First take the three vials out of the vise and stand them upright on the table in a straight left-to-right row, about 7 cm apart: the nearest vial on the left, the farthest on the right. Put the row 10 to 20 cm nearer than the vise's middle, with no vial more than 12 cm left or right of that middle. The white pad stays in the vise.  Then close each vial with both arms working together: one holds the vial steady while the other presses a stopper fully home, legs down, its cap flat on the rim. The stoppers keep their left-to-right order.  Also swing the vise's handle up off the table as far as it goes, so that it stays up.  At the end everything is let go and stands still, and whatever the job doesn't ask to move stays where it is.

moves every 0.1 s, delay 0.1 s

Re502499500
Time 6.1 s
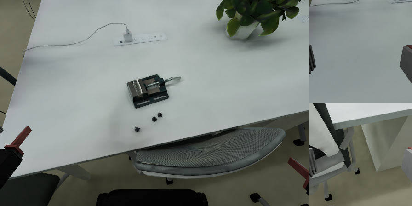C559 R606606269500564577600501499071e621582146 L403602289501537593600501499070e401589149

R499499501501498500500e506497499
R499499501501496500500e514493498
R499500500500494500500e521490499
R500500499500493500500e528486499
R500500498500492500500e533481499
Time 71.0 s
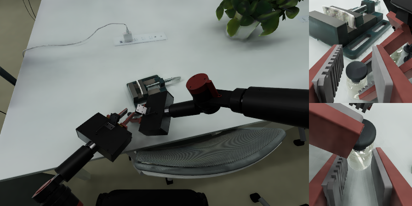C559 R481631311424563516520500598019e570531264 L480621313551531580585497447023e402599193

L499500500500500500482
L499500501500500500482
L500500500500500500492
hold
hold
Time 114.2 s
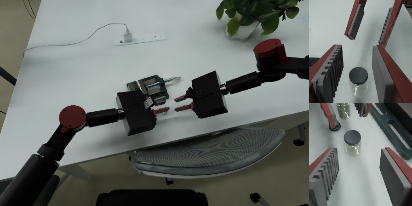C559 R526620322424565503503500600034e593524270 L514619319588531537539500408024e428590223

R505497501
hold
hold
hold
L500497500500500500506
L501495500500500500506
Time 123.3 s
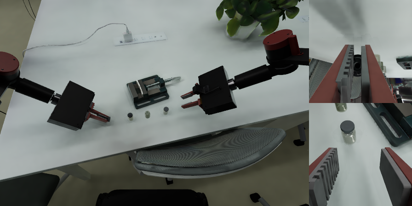C559 R529618322426567503504500600034e595519270 L458628308576565490512500599006e407576246

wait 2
L499501500
L499503500
L499504500
L499504500
L500504500
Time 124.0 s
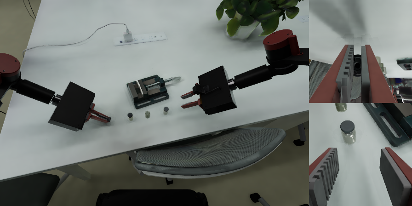C559 R529618322426567503504500600034e595519270 L459629308576564490512500599006e407576245

L500504500
L500504500
L500503500
hold
hold
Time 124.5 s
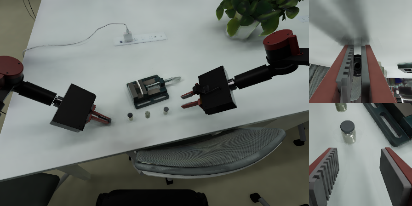C559 R529618322426567503504500600034e595519270 L459631307576564490512500599006e407576245

hold
hold
L499500500500500500524
L500500500500500500524
L500500500500500500515
hold
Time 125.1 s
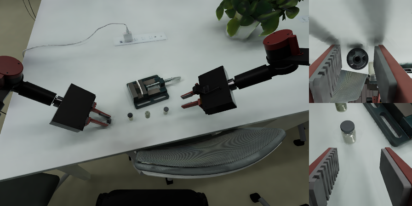C559 R529618322426567503504500600034e595519270 L459631307576564491512500599028e407576245

hold
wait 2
L499499500
L498498500
L496497501
L495495501
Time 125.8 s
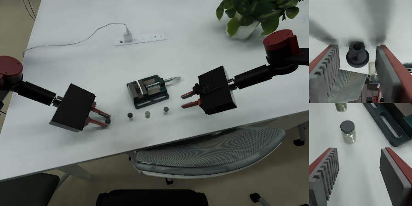C559 R529618322426567503504500600034e595519270 L458631308576564491512500599029e407576245

L497491500
L499487500
L500486500
L500492499
L500492500
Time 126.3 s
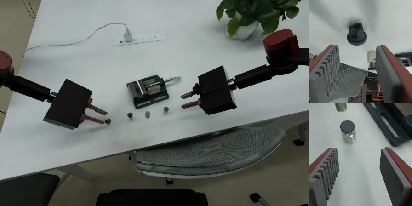C559 R529618322426567503504500600034e595519270 L457626308576565491512500599029e407576245

L500488500
L500486500
L500490500
L500496500518516498500
L500499500535531496500
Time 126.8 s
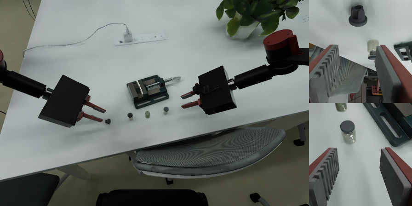C559 R529618322426567503504500600034e595519270 L457621308576565490518494598029e406576245

L500500500539533495500
L500500500539533495500
L499500500538532495500
L499500501539533495500
L499500500540533495500
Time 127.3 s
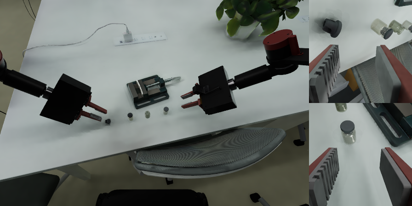C559 R529618322426567503504500600034e595519270 L457620308576564490562433540029e401575246

L500500500539533495500
L500500500539533495500
L499500500539533495500
L499500500521518498500
L500500500503503500500
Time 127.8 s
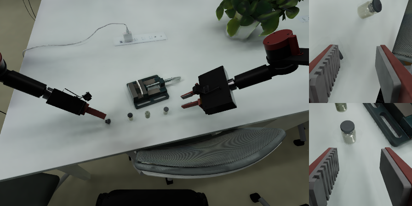C559 R529618322426567503504500600034e595519270 L457621308576564490552431449029e396574246

hold
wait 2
L502501497502503502500e502500501
L507503491507513507500e510498505
L511505486513524514500e519493511
L512502487519532520500e526490514
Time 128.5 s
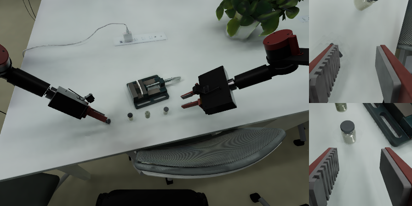C559 R529618322426567503504500600034e595519270 L458622306568571485548440436029e399573247

L508496492522538523500e531487515
L504488500523539524500e534484516
L503478508523536524500e533483513
L503472512520530521500e530484511
L502472513516522516500e524487508
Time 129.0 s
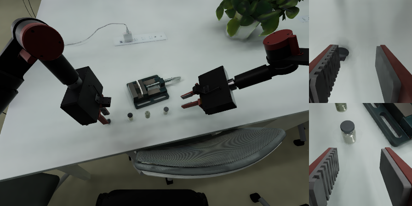C559 R529618322426567503504500600034e595519270 L461616305520597489504488401029e414566254

L502482508510513510500e514492504
L502493503503505504500e506496502
hold
hold
hold
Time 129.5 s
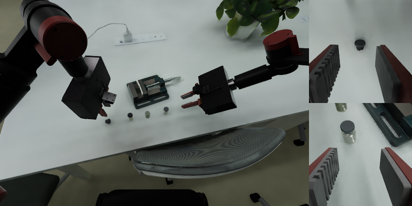C559 R529618322426567503504500600034e595519270 L462609308506600499487499401029e421563256

hold
L500518501e498507495
L500552501e495519487
L499559498e494521485
L498528498e497511492
L499505500
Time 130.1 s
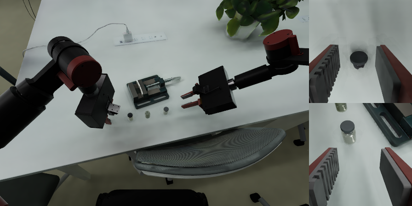C559 R529618322426567503504500600034e595519270 L462626308506600498487499401029e419568253

hold
hold
hold
R488496499e494497500
R467490495e484490499
R463489493e481489499
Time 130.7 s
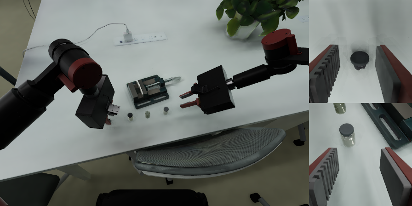C559 R525617322426567503504500600034e594518270 L462627308506600498488499401029e419569252

R483495497e491495499
R497499500
hold
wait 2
R479510496500499499500e486510499
R438527486e463529494
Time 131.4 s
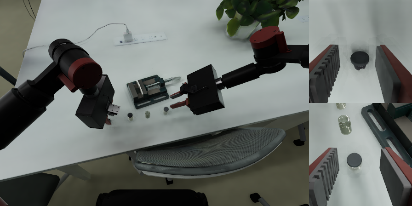C559 R517616321426567503504500600034e588517269 L462627308506600498487499401029e419569252

R429528481500500501500e460532491
R464514488e480516494
R493503498
hold
hold
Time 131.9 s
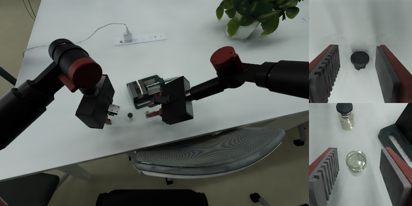C559 R497624315426567503503500600034e577526267 L462627308506600498487499401029e419569252

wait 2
R499503499 L499504499
R499506498 L498506499500500499500
R499506497 L498507499
R499506497 L498506499
R499503498 L499504499
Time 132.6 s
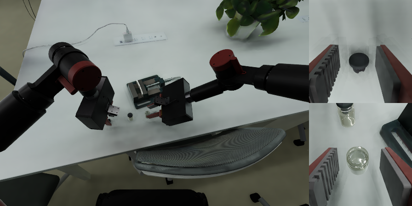C559 R497626315426567503504500600034e577527267 L461629308507600498487499401029e419570252

R499503499 L499503500
R500504500 L500504500
R500504499 L500505500
R500504499 L499505500
R500503499 L499504500
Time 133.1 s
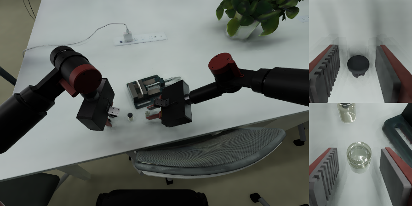C559 R497628315426567503504500600034e577529266 L461631308507600498487499401029e418571251

R500503500 L500503499
R499503500 L500503500
R500502499
R500501499
R500502500
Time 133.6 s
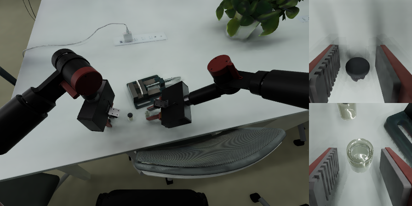C559 R497629314426567503504500600034e577531266 L461632308507600498487499401029e418571251

R500503500
R500503500
R500502500
R500503500
R500503500
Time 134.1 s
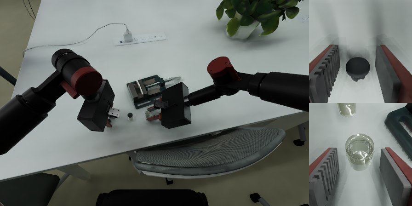C559 R497631315426567503504500600034e576532266 L461632308507600498487499401029e418571251

R500502499
R500502500
R499502500
hold
hold
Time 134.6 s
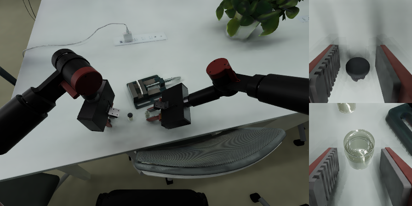C559 R497632315426567503504500600034e576533266 L461632308507600498487499401029e418571251

hold
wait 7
R501500500500500500481 L499500500500500499479
R501500500500500500481 L500500500500500499479
R500500500500500500490 L500500500500500500488
R500500500500500500495 L500500500500500500492
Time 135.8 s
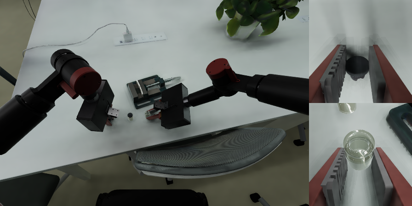C559 R497632314426567503504500600020e576533266 L461632308507600498487499401018e418571251

L500500500500500500492
L500500499500500500491
R500500500500500500506 L500499500
L500498500
L500497500
